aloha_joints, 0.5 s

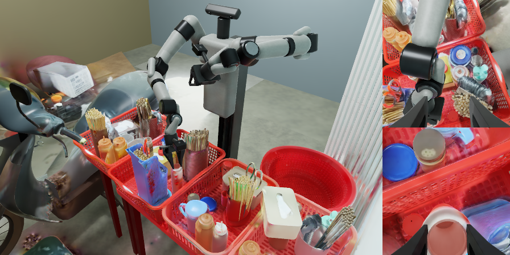R joints -51 4 -66 -76 41 49 -9, 474 159 177, 23 47 -85, 93 -37 4, 32. L joints -34 103 -5 -132 62 1 -78, 355 152 511, -7 -71 -70, -96 24 -15, 35. Camera 1093 812 983, -61 -56 -56, -68 74 0
[-0.596, 1.797, -0.089, -2.308, 1.078, 0.017, -1.363, 0.39, -0.887, 0.065, -1.154, -1.335, 0.722, 0.855, -0.156, 0.36]

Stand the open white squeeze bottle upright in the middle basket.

[-0.596, 1.797, -0.089, -2.308, 1.078, 0.017, -1.363, 0.40, -0.869, 0.051, -1.166, -1.305, 0.702, 0.837, -0.168, 0.00]
